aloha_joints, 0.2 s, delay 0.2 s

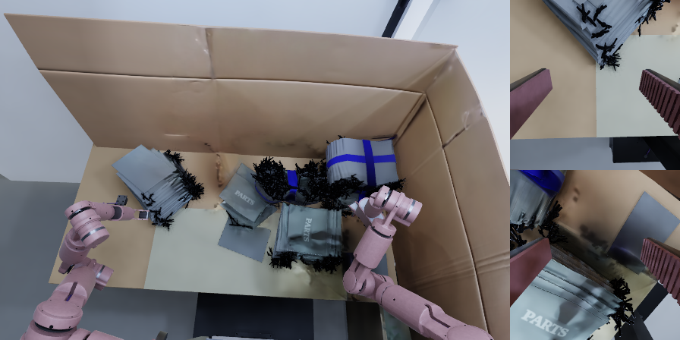R joints -56 109 120 -111 -39 125 29, 406 -352 181, 5 -16 -99, -86 -52 4, 81. L joints -110 -75 101 -142 -31 135 -50, 386 432 229, 28 -3 -96, -2 -100 2, 81. Camera 73 21 1264, 44 1 -90, 6 -100 1
[-1.927, -1.302, 1.760, -2.473, -0.544, 2.350, -0.864, 1.00, -0.980, 1.904, 2.100, -1.943, -0.672, 2.178, 0.507, 0.99]

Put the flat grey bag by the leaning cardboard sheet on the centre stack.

[-1.927, -1.302, 1.760, -2.473, -0.544, 2.350, -0.864, 1.00, -1.215, 1.866, 2.121, -2.051, -0.623, 2.238, 0.184, 1.00]
